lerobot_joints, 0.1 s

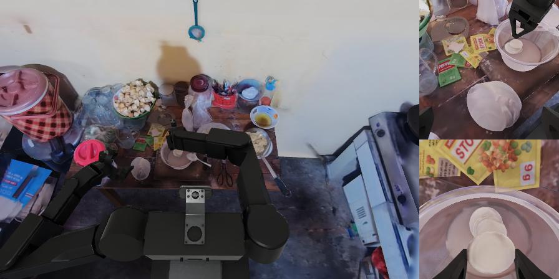R joints -72 -6 96 -67 -94 -55 59, 485 116 108, 15 8 -99, 30 -95 -4, 43. L joints -28 -69 15 118 67 -16 -32, 341 331 228, 66 -49 -57, -59 -80 0, 99. Camera -131 -30 1219, 51 -1 -86, 1 -100 1
{"right_j1.pos": -71.9, "right_j2.pos": -5.8, "right_j3.pos": 95.8, "right_j4.pos": -66.6, "right_j5.pos": -94.5, "right_j6.pos": -55.5, "right_j7.pos": 58.7, "right_grip.pos": 43, "left_j1.pos": -27.6, "left_j2.pos": -69.3, "left_j3.pos": 15.4, "left_j4.pos": 117.8, "left_j5.pos": 66.6, "left_j6.pos": -15.8, "left_j7.pos": -31.7, "left_grip.pos": 99}

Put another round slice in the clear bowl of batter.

{"right_j1.pos": -69.6, "right_j2.pos": -7.3, "right_j3.pos": 96.8, "right_j4.pos": -62.9, "right_j5.pos": -93.5, "right_j6.pos": -55.7, "right_j7.pos": 56.8, "right_grip.pos": 40, "left_j1.pos": -27.6, "left_j2.pos": -69.3, "left_j3.pos": 15.4, "left_j4.pos": 117.8, "left_j5.pos": 66.6, "left_j6.pos": -15.8, "left_j7.pos": -31.7, "left_grip.pos": 99}
